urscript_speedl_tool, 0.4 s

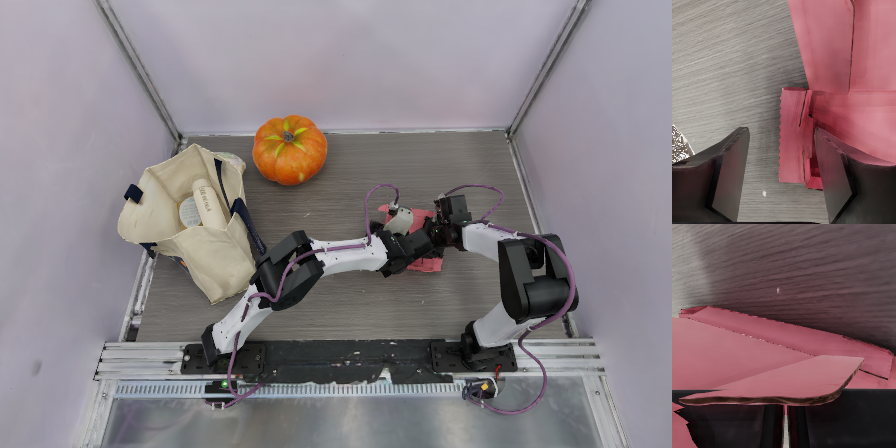R 197 945 455, -41 84 36, 84 50 -21, 0. L 92 932 463, -10 67 73, 94 32 -16, 56. Camera 962, -2 87 50, 100 2 0

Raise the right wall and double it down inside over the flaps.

speedl(in_tool([0.000, 0.000, 0.001, 0.00, 0.00, 0.00]), a=5) # right
rq_move(255) # right
speedl(in_tool([0.000, 0.001, -0.001, 0.00, 0.00, 0.00]), a=5) # left
rq_move(93) # left
